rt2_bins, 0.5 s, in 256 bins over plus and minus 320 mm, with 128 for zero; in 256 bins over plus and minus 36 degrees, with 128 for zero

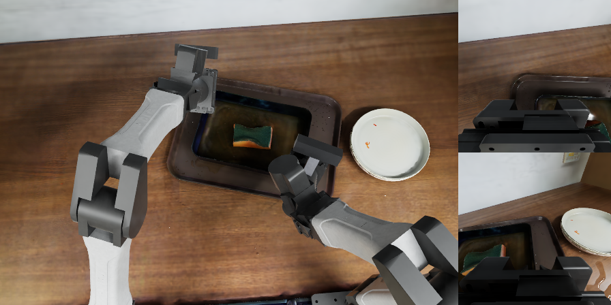R 326 -170 39, 81 -32 -49, -42 -91 -8, 26. L 496 47 43, 54 -24 -81, -27 -96 10, 26. Camera 37 10 884, 36 -1 -93, -8 -100 -2

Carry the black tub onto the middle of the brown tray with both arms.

0 128 128 150 127 130 128 109 128 128 150 128 130 127 108
